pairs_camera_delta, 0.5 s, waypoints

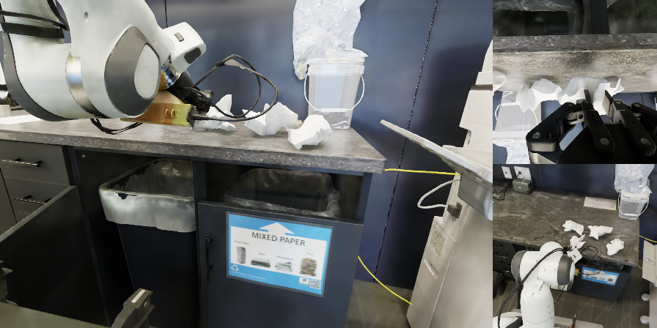R -119 -127 596, 20 25 95, -96 -12 23, 24. Camera 151, 2 -95 -31

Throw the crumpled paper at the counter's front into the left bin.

position x=-2 y=-1 z=-6 rotation rx=-1.6 ry=-0.3 rz=-0.7 grip=-23
